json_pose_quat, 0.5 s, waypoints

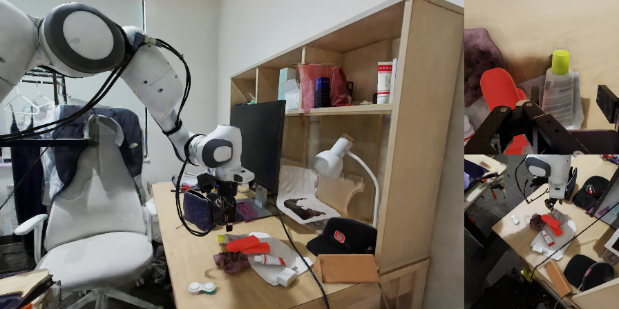R 650 127 70, 2 3 -100, 35 94 3, 63. Camera 240 -503 426, 55 82 -14, 83 -56 2
{"arm": {"position": [0.650, 0.127, 0.070], "rotation": [0.008, 0.177, 0.984, 0.014], "gripper": 0.063}}

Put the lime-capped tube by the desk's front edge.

{"arm": {"position": [0.656, 0.132, 0.065], "rotation": [0.002, 0.179, 0.984, 0.000], "gripper": 0.064}}
